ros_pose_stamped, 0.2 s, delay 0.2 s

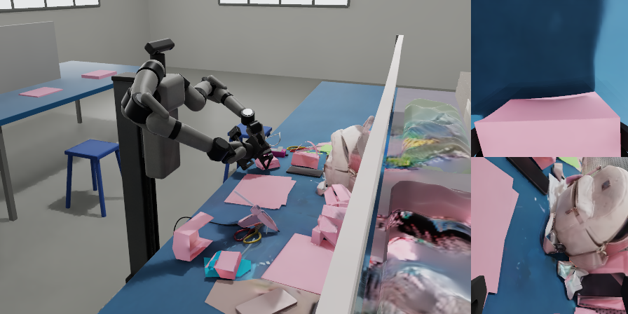R 435 -66 230, 27 88 -38, 67 11 74, 89. L 322 346 29, 4 30 -95, -76 63 17, 73. Camera 917 -1654 821, -32 88 -34, 94 34 0
right_pose: {position: {x: 0.4355, y: -0.0660, z: 0.2296}, orientation: {x: -0.379, y: -0.738, z: -0.549, w: 0.097}}
right_gripper: {position: 0.0893}
left_pose: {position: {x: 0.3225, y: 0.3457, z: 0.0292}, orientation: {x: -0.410, y: 0.899, z: 0.130, w: 0.082}}
left_gripper: {position: 0.0729}

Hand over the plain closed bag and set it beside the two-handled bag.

right_pose: {position: {x: 0.4357, y: -0.0660, z: 0.2295}, orientation: {x: -0.379, y: -0.738, z: -0.550, w: 0.097}}
right_gripper: {position: 0.0900}
left_pose: {position: {x: 0.3259, y: 0.3503, z: 0.0306}, orientation: {x: -0.414, y: 0.896, z: 0.130, w: 0.093}}
left_gripper: {position: 0.0627}
